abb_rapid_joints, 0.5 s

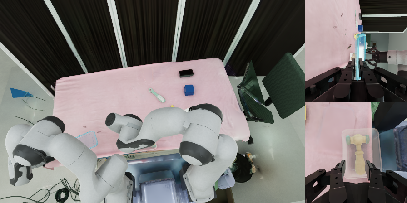R joints 38 7 20 -136 -14 123 114, 250 89 119, -3 -35 -93, -100 2 2, 39. L joints 45 42 30 -114 -45 66 41, 235 514 113, 30 -94 -16, 5 -15 99, 7. Camera -114 18 1243, 48 -3 -88, -11 -99 -2
T_ROB_R: MoveAbsJ [37.5,6.8,20.3,-135.8,-13.8,122.7,113.6], vmax, fine, tool0;
T_ROB_R: g_MoveTo 38.8;
T_ROB_L: MoveAbsJ [44.6,41.9,30.3,-114.3,-44.7,65.5,40.5], vmax, fine, tool0;
T_ROB_L: g_MoveTo 7.2;

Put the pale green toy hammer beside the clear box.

T_ROB_R: MoveAbsJ [37.7,5.9,20.8,-137.4,-13.6,125.2,113.4], vmax, fine, tool0;
T_ROB_L: g_MoveTo 0.0;
